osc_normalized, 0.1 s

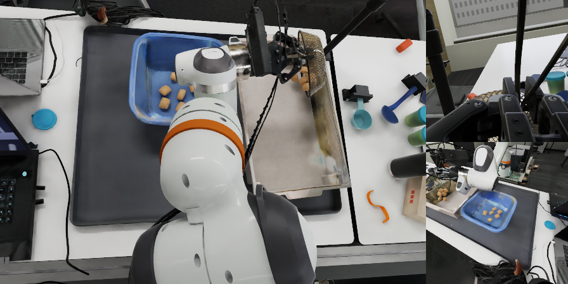R 682 -159 246, 15 -99 7, -97 -16 -20, 14. Camera 299 200 855, 23 -16 -96, -3 -99 16

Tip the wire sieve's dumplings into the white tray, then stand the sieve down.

[0.000, 0.005, -0.007, -0.022, 0.002, -0.002, 1.00]
